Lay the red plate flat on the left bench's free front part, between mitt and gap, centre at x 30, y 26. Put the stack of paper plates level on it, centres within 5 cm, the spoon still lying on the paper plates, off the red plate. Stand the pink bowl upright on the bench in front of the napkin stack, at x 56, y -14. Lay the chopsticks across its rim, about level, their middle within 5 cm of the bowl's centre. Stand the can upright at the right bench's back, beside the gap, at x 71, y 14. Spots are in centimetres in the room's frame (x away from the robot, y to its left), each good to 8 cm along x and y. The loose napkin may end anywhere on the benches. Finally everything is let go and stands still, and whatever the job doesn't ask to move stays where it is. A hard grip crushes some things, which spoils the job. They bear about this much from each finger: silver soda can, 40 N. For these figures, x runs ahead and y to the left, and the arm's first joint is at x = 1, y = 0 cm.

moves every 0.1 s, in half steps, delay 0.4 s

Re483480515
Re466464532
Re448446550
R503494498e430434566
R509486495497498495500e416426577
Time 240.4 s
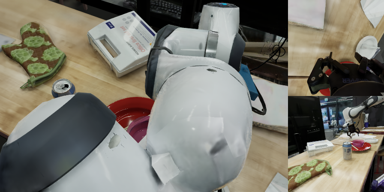C551 R540667352502596470487471405089e490563271

R509480492495496491500e407424582
R510476489495496491500e403430582
R507478489497498490500e403440580
R504484491499498494500e410452576
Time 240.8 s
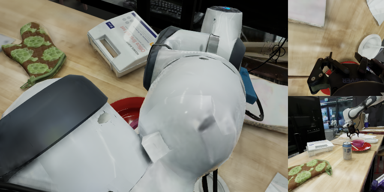C551 R539670353498596472486472405089e486559277

R498494492e421466574
R492506495e437480569
R489516502
R490524503
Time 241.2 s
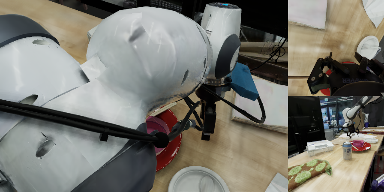C551 R541666353502596471486471405089e474551288

R494526506
R500522504
R504514507
R503508510
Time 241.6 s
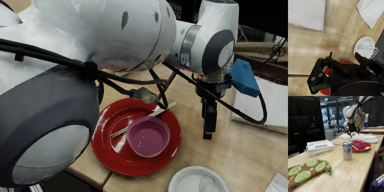C551 R540665352504595470487471405089e464546295

R503502510
R503498510
R504496507
R504496502
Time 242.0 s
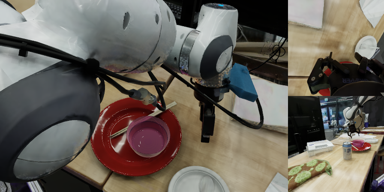C551 R540667351502596471487471405089e464547296

hold
hold
R498500497
R498500497
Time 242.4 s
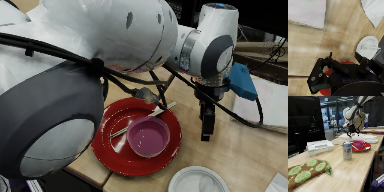C551 R541667353502596471487472405089e465547297

R498498497
R498498497
R498498497
hold
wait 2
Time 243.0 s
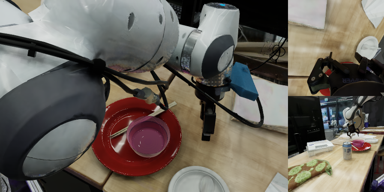C551 R541667352502596471487472405089e465547297

hold
R491494508499502498500e494498501
R467478527501506495500e476490503
R431456556504512491500e447478504
R385428584508520486500e413466499
R336402600510528482500e377454486
R295384598515534479500e348448466
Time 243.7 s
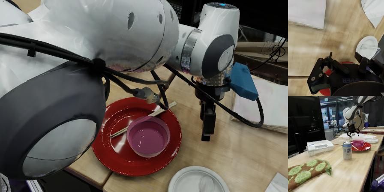C551 R540667353502596471487471405089e464547297

R264378585518538480500e332448438
R324410541516530483500e370462436
R317414522517534485500e374468415
R304422509522538489500e379478398
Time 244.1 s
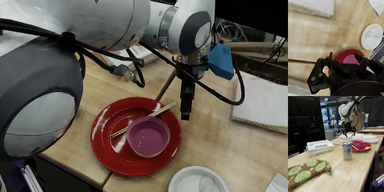C551 R516655373503597477475478406089e452543297

R272420505525542494500e382486380
R257418493526540496500e392494360
R273422474525538499500e407502351
R308436457523536503500e431510355
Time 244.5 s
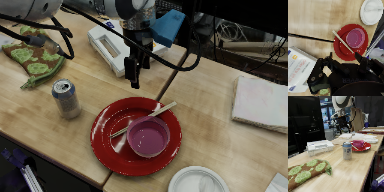C551 R490642382505599484463487408089e436539290

R356456452518530503500e452514375
R412476455514524503500e472514407
R460494466508518502500e484510442
R493504476503514501500
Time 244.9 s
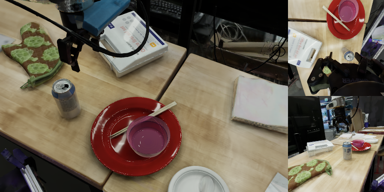C551 R453629385502600494450496414089e424538276

R507510484502512499500
R507512489502510499500
R505510490502510499500
R504508491502510499500
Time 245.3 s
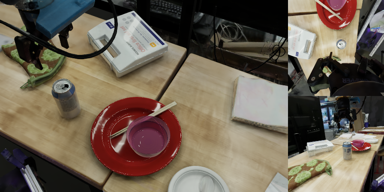C551 R441625380500600499444499417089e420539265

R503506493502508499500
R502502496
hold
hold
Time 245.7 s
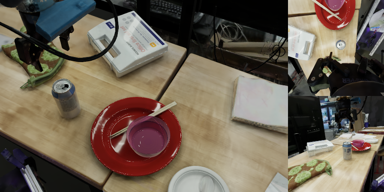C551 R442626380499600499442498418089e420539264

R500500504
R500502504
R502502503
hold
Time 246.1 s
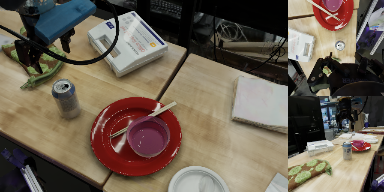C551 R442626379499600499440499420089e420539263

hold
hold
R501510502
R500522500
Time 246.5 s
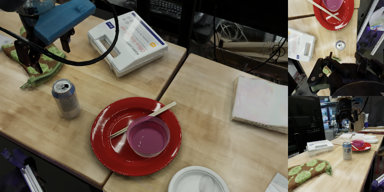C551 R442626379500600500440500420089e419540263

R498548501
R497572499
R495592499
R495602499
R494588501
R494588501
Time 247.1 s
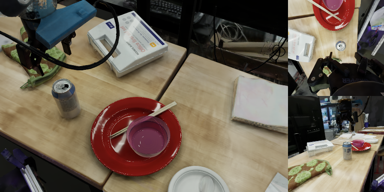C551 R442631379500600501440501420089e420539263

R493590504
R493568504
R493566504
R494564506
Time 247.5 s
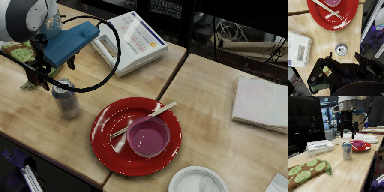C551 R442644378500600500440500420089e421539267

R494558506
R496554505
R496540505
R498526504
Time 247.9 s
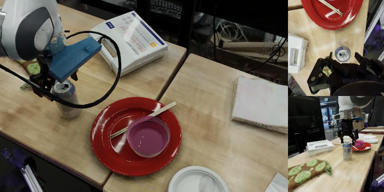C551 R442654378500600501440500420089e423538271

R499514505499500498493
R499508505499500498493
R500506504499498498495
R499504503
